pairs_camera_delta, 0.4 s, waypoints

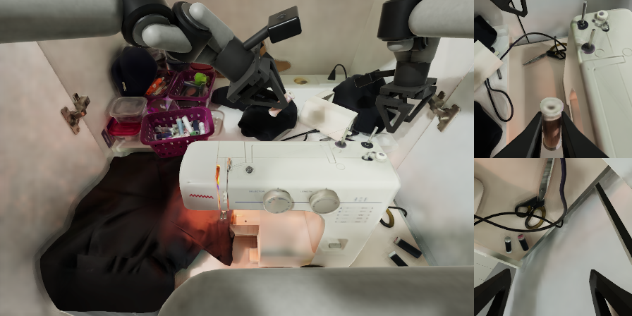R 372 -81 536, 15 85 51, 81 -40 43, 69. L 78 -103 415, 77 46 44, -12 78 -62, 17. Base. Camera 558, -1 -69 -72

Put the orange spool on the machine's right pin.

R: position x=+0 y=+0 z=+0 rotation rx=+0.1 ry=+0.0 rz=-0.1 grip=+1 | L: position x=+131 y=+6 z=-67 rotation rx=-5.5 ry=+15.5 rz=-22.0 grip=-17
